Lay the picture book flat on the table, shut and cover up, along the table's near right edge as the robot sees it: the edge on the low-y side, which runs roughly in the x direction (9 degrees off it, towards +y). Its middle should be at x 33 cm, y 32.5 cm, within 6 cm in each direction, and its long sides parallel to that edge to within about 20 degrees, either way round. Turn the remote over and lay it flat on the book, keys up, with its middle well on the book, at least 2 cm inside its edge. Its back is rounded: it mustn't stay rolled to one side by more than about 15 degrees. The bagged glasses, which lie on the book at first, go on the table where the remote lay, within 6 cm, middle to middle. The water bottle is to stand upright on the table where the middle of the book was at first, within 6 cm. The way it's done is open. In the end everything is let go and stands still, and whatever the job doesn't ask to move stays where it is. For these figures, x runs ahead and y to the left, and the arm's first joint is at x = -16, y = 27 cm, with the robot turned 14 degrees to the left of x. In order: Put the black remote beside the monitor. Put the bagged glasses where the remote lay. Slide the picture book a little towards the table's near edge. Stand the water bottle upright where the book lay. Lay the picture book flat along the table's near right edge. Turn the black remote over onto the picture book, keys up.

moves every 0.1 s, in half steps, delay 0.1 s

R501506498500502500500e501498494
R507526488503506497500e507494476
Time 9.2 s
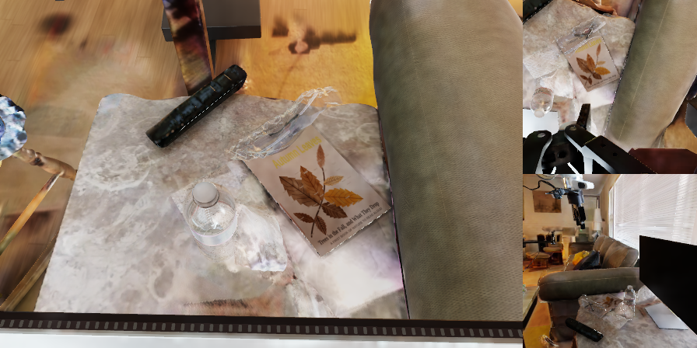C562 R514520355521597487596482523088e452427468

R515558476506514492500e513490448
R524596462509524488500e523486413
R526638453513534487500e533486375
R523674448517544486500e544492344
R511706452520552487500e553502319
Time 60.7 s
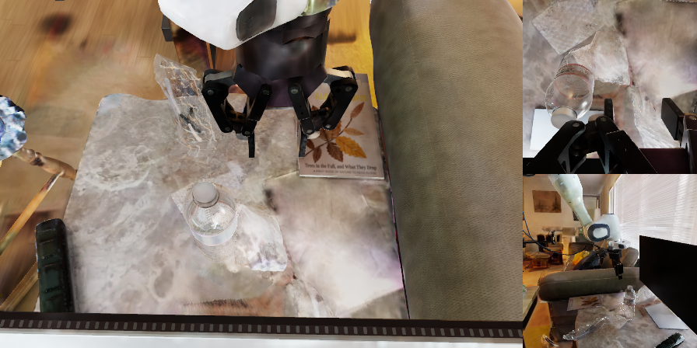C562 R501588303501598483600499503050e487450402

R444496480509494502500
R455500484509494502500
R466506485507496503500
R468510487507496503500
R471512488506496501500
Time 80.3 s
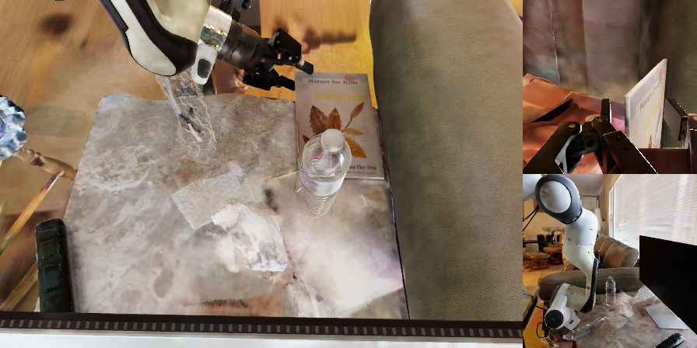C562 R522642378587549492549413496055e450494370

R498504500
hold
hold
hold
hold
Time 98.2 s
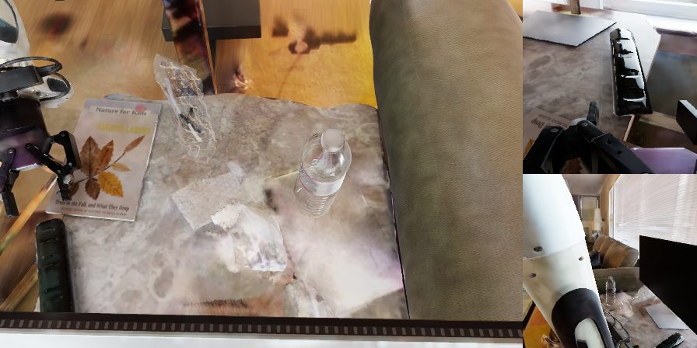C562 R419633302531538412406500467075e401495391

R505532468
R501528469
R502526473
R502526475
R503524477
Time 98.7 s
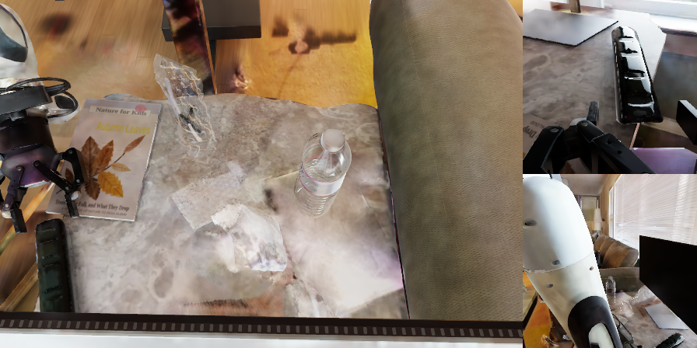C562 R421636297531537412406500467075e403500388

R501524479
R501524479
R500520484
R499518488
R496514493
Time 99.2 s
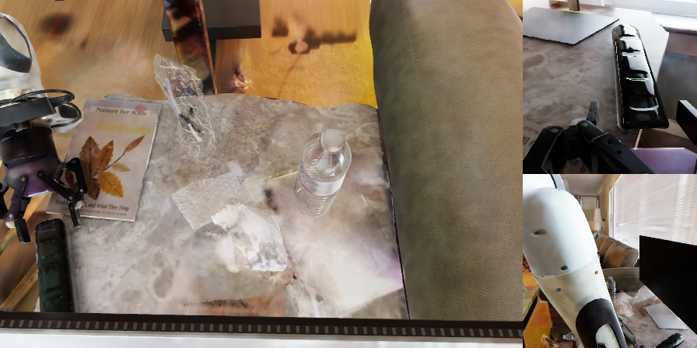C562 R422638295531537412406500467075e404502387

R497512495
R495510495
R495510495
R497508497
R497506497
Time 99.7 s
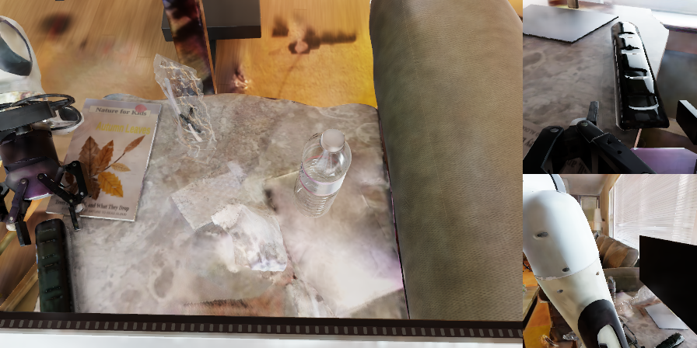C562 R422640294530538413406500467075e404503387

hold
hold
hold
hold
hold
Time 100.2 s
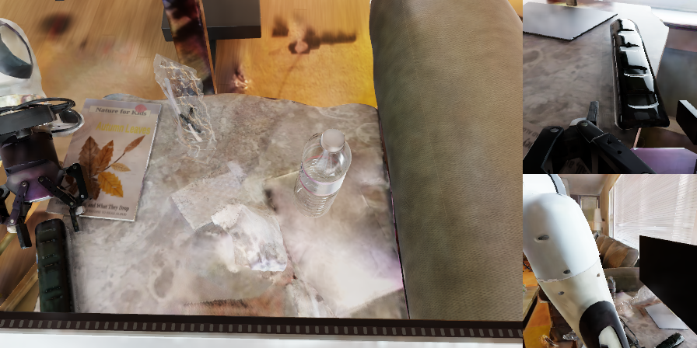C562 R421640294530538413405500468075e404504387

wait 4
R503498503
R503498503
R503498503500500500460
R503500503500500500460
R503500503500500500460
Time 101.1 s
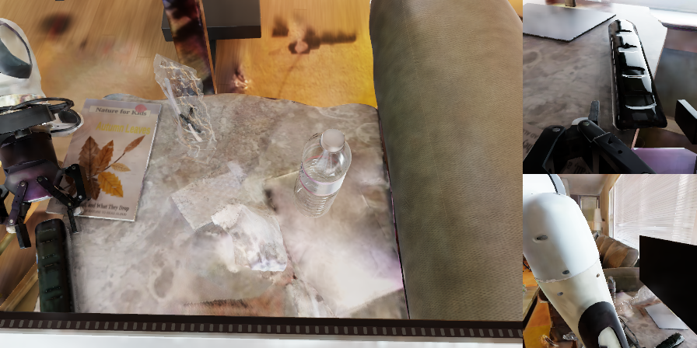C562 R421640294530538412405500468068e404504387

R503500503500500500460
R500498502500500500460
R500498500500500500460
R500498500500500500460
R500498500500500502460
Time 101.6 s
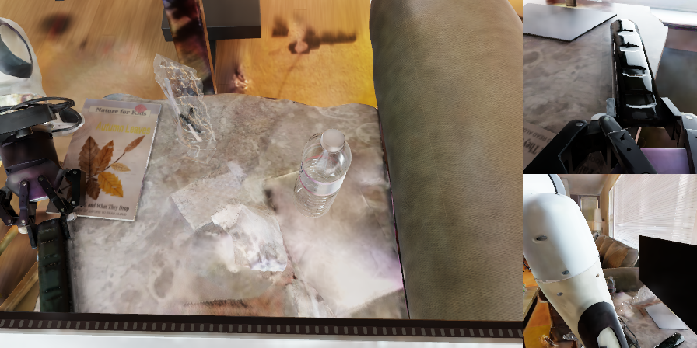C562 R422640294530538412405501468046e403504387

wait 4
R498460509496496501490
R497422515492492502490
R495408532482482500490
R492404547473472500490
R489416560467468497490
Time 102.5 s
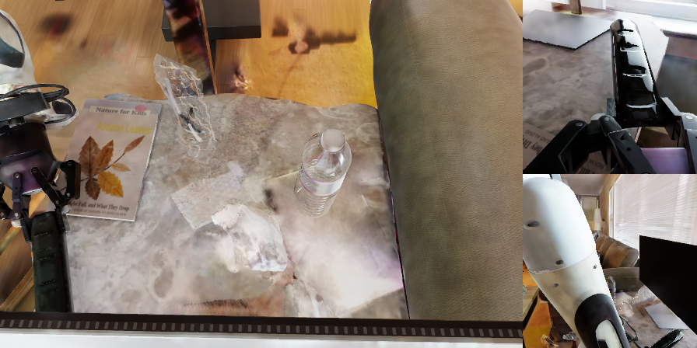C562 R421632296535534413408497462046e401499390

R487430569464466496490
R492438570464466494490
R497442568464464494490
R500442564462462494490
R500444564462462494490
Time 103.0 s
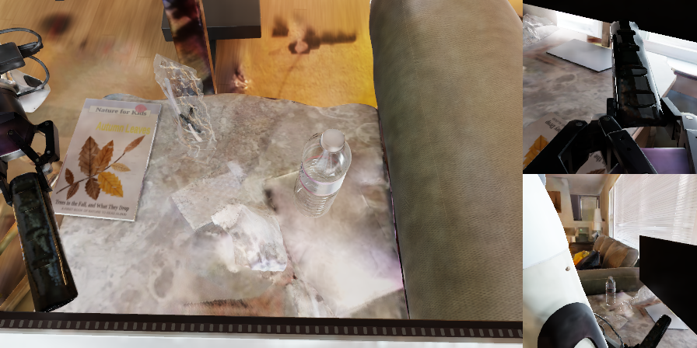C562 R418622308553517417417488445046e395497397

R502460543448468531490
R502478524431474565490
R509490510416480589490
R513494505408480601490
R511496504406482606490
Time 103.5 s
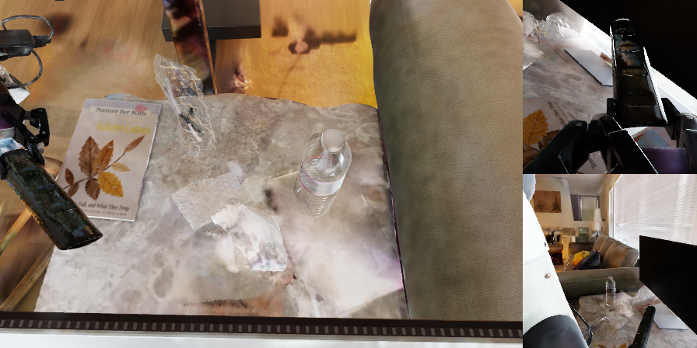C562 R417617313560509420442437449046e392497399

R509496502406482608490
R509494502404482608490
R508494500404482608490
R508494500404482608490
R506496501404484608490
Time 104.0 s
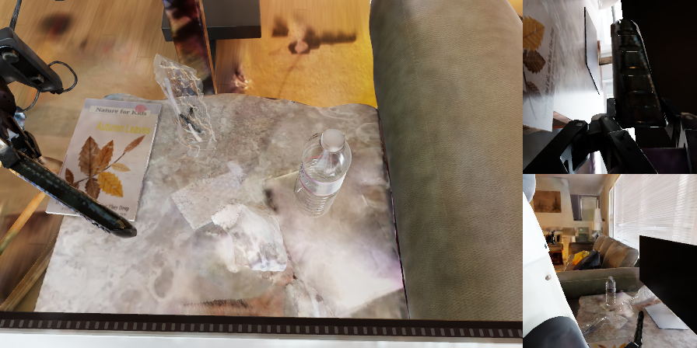C562 R417618313560509421502400490046e392497399

R506496501404484610490
R507496503404484610490
R506496501404484610490
R506496501404484610490
R505498532419480576490
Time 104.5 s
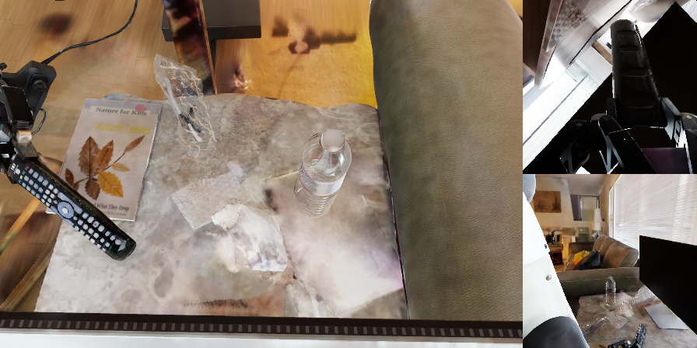C562 R417617313561508421569445547046e391498400

R504502561436474544490
R500502570455474519490
R493506584461474507490
R495506592461472501490
R499504582467474499490
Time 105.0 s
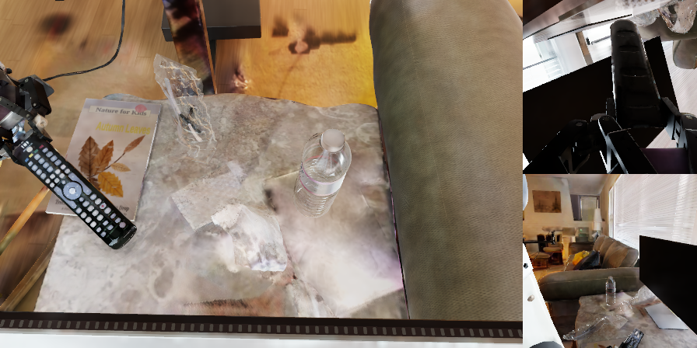C562 R417618323569502428570476567046e389502402

R499522576469474497490
R502538571473474498490
R504534552477478497490e488584527
R504544534483484496490e492588528
R503548520488488494490
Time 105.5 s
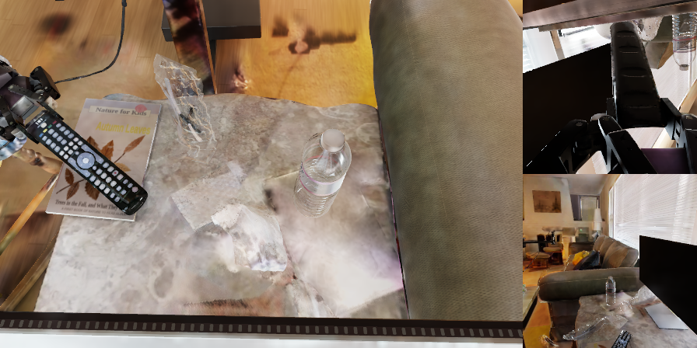C562 R417623335577493437562487577046e386513407

R501552514493492496490
R503546512495492497490
R502542510495492497490
R502538510495492497490e501560522
R500534510497492497490e500556525
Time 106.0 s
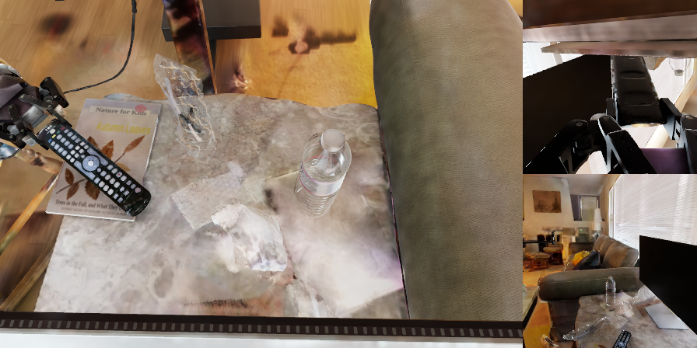C562 R417629336578491438561489578046e386522410

R500534510497494497490
R498536511501494496490
R498538511501494498490
R500538508501494498490
R499534506502494500490
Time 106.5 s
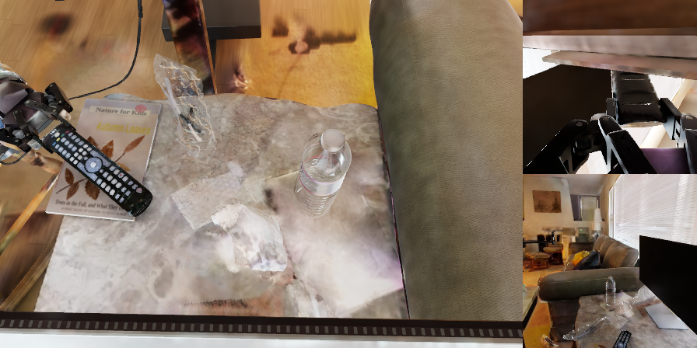C562 R417633336578489438561490578046e385527412

R499528506503494497490e504536516
R500522508503494497490e501530514
R500520508503494497490
R500518510504494499490
R502518510504494499490
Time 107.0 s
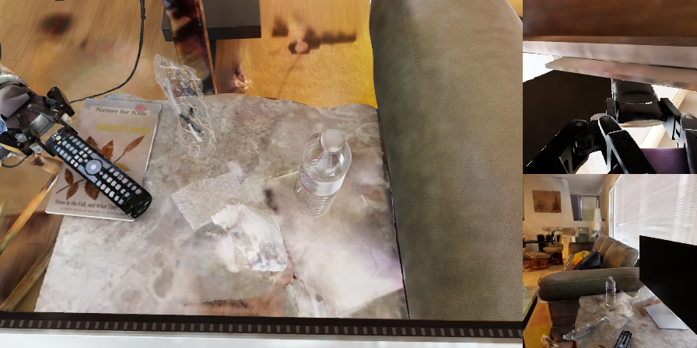C562 R417634336578489438561490579046e386529414

R502516510504494499490
R504512507
R503508505
R503502503
R503498503
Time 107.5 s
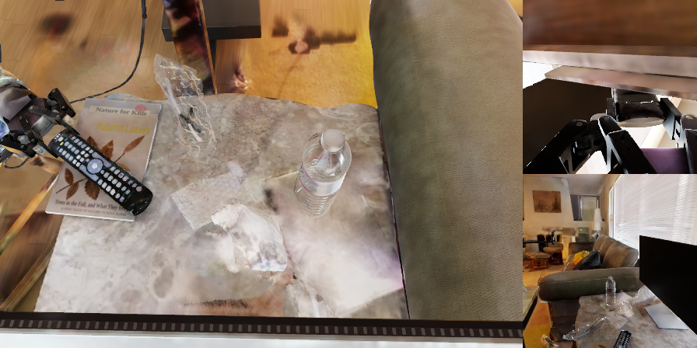C562 R417637337579490440559488580046e386531414

R502496501
R502494501
R502494500
R502494500
R502494500
R502494500
R502494500
R502494500
R502494500498500499532
R502494500498500499532
R502494500498500499532
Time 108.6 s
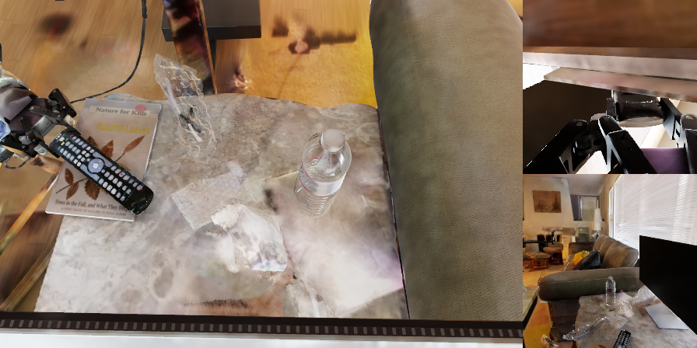C562 R417637337579490440559488580053e386532414

R500496502498500500525
R500498502500500500516
R500498502500500500507
hold
hold
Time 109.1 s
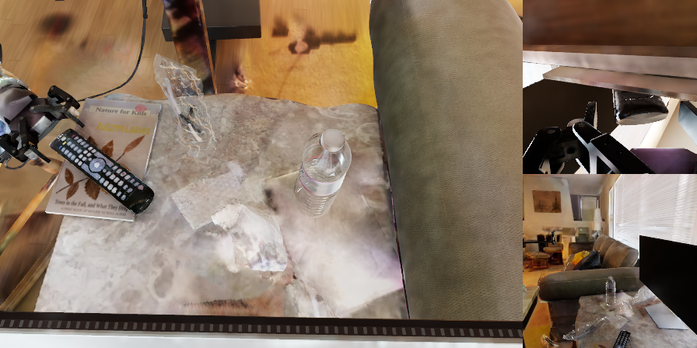C562 R417636337579489440559488580079e386532414

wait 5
R481490515
R469484524
R458480530
R467482524
R472484523
R478486521e482494531
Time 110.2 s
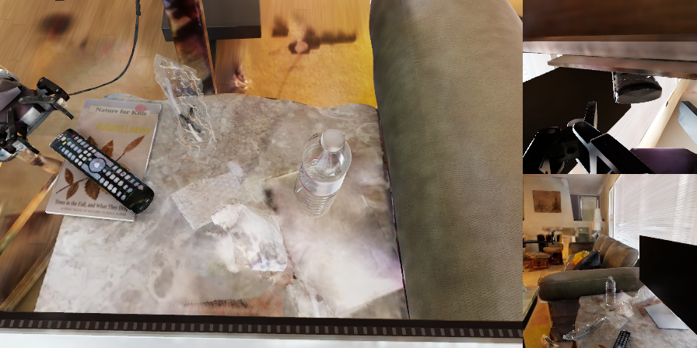C562 R412634340579490440559489580079e384530416

R482488519e485496532
R483488514
R481490508
R483492506
R485492506
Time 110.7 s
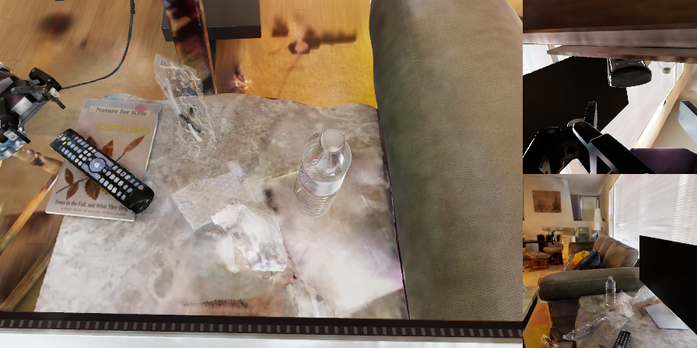C562 R409632344579489440559490580079e382528419

R487490505
R490492502e491500525
R494494501e491502523
R496496499
R495500495
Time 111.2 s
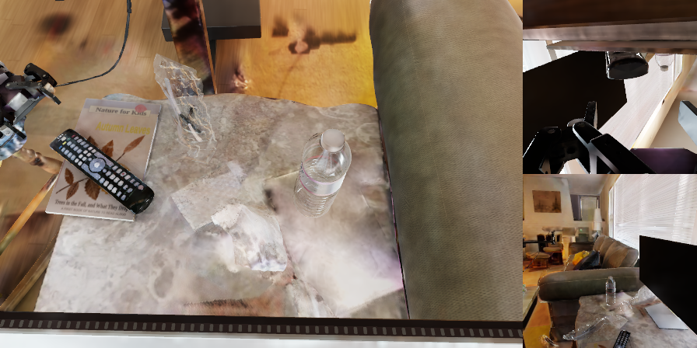C562 R407631346580489441558490581079e381527421

R497504495
R498506492
R499506494
R499506496
R500504500
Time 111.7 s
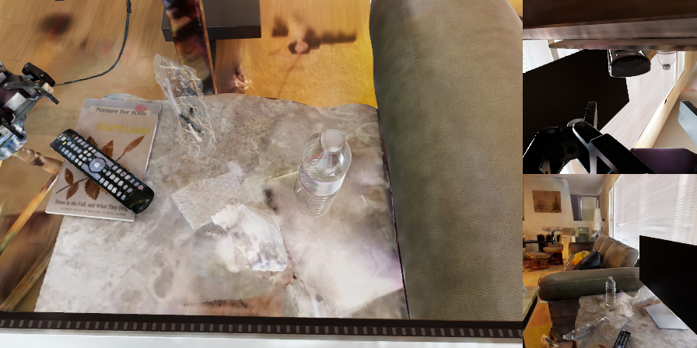C562 R407631345579489440559489580079e381527423

hold
hold
hold
hold
hold
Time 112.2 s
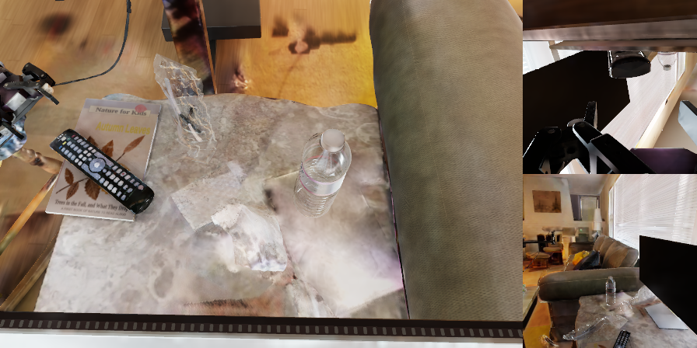C562 R407631345579490440559488580079e381527423

hold
hold
hold
hold
hold
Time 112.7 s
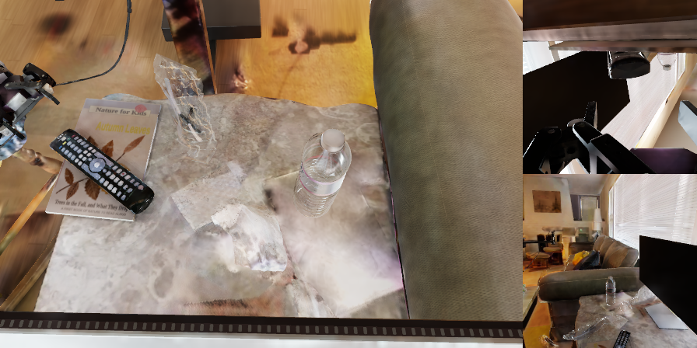C562 R407631345579490440559488580079e381527423

hold
hold
hold
hold
hold
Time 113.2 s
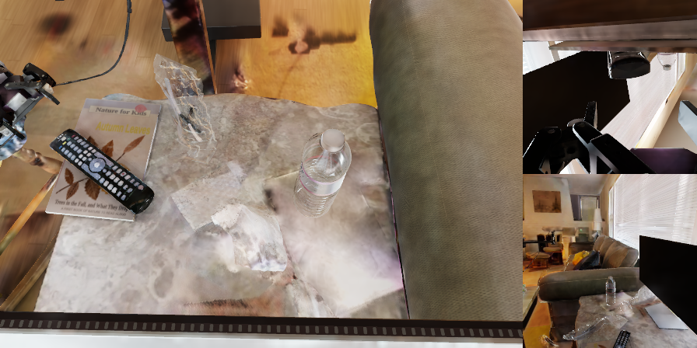C562 R407631345579490440559488580079e381527423

done
